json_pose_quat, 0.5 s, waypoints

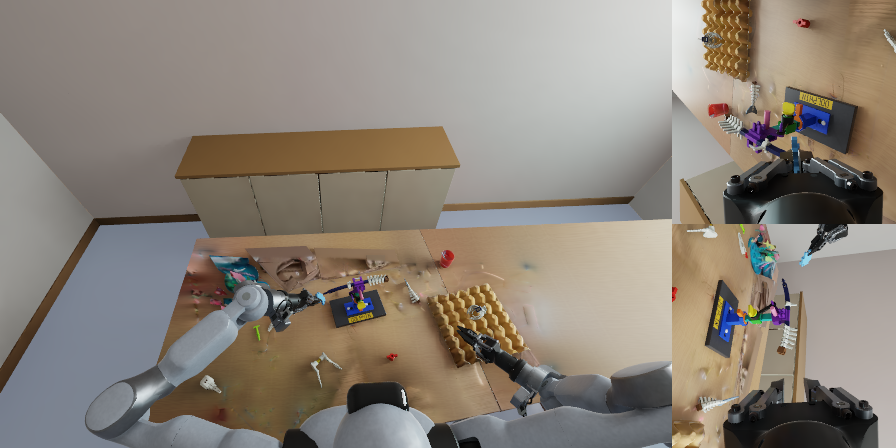R 344 -337 293, 75 63 -20, 16 11 98, 23. L 471 112 289, 36 -59 -72, -27 67 -69, 6. Camera -54 53 1290, 66 -1 -75, -4 -100 -2
{"right": {"position": [0.344, -0.337, 0.293], "rotation": [0.262, 0.335, 0.697, 0.577], "gripper": 0.023}, "left": {"position": [0.471, 0.112, 0.289], "rotation": [0.121, -0.198, 0.906, -0.354], "gripper": 0.006}}

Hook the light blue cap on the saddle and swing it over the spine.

{"right": {"rotation": [0.263, 0.335, 0.698, 0.576], "gripper": 0.024}, "left": {"position": [0.529, 0.030, 0.329], "rotation": [0.032, -0.383, 0.774, -0.503], "gripper": 0.000}}
